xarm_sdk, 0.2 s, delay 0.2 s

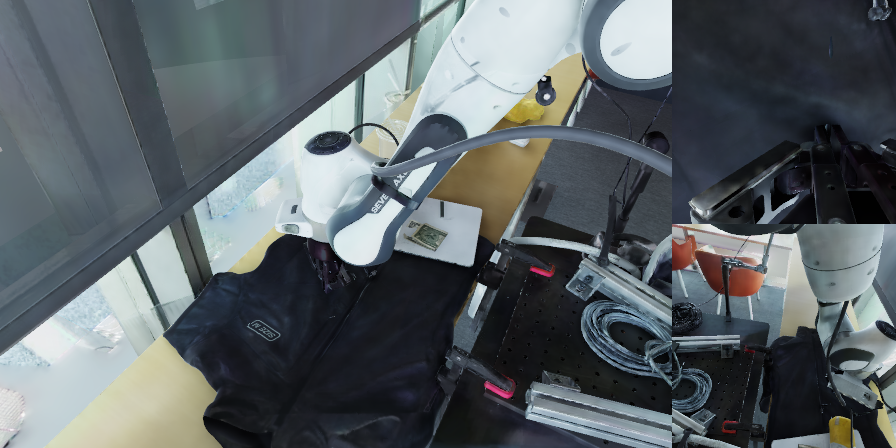R 627 83 21, 0 0 -100, -94 33 0, 8. Camera 298 551 747, 40 -60 -69, -83 -55 0
arm.set_servo_cartesian([626.9, 82.5, 21.4, -179.8, 0.3, -109.2])
arm.set_gripper_position(73)

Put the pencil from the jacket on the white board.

arm.set_servo_cartesian([626.4, 83.5, 20.5, -179.9, 0.3, -109.2])
arm.set_gripper_position(173)
